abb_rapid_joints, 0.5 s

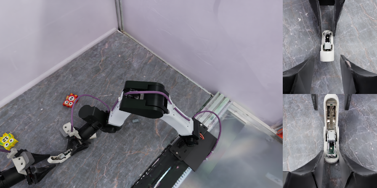R joints 37 127 59 48 -46 -16, 328 89 23, 9 97 -24, 100 -9 1, 27. L joints 0 117 75 -61 66 104, 335 164 64, -9 -92 -38, -100 9 0, 44. Camera -1 8 805, 34 -36 -87, -72 -70 1
T_ROB_R: MoveAbsJ [36.6,127.2,58.6,47.7,-45.7,-16.3], vmax, fine, tool0;
T_ROB_R: g_MoveTo 26.9;
T_ROB_L: MoveAbsJ [0.4,116.8,75.1,-60.6,66.2,103.6], vmax, fine, tool0;
T_ROB_L: g_MoveTo 43.9;

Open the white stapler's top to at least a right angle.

T_ROB_R: MoveAbsJ [36.6,127.1,58.6,47.6,-45.8,-16.3], vmax, fine, tool0;
T_ROB_R: g_MoveTo 12.0;
T_ROB_L: MoveAbsJ [0.4,116.2,74.4,-59.6,66.9,102.8], vmax, fine, tool0;
T_ROB_L: g_MoveTo 18.2;
